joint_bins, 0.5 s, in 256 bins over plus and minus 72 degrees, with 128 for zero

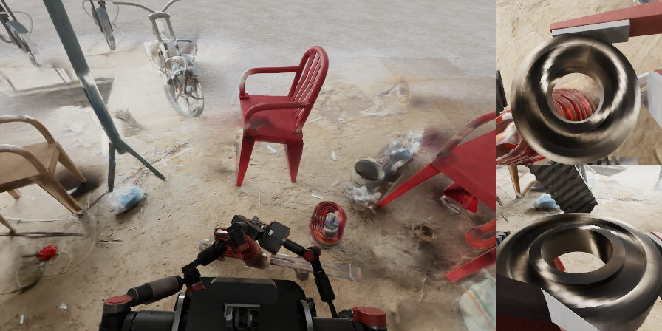R joints 117 -81 -109 -91 63 50 -42, 463 -41 411, 55 79 -25, 82 -57 0, 63. L joints -122 -119 148 -92 4 101 -29, 461 -39 425, 47 -33 -82, -57 -82 0, 70. Camera -93 -9 1487, 67 2 -74, 3 -100 1

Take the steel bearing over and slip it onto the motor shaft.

128 128 128 128 128 128 128 82 127 128 128 122 127 134 129 255
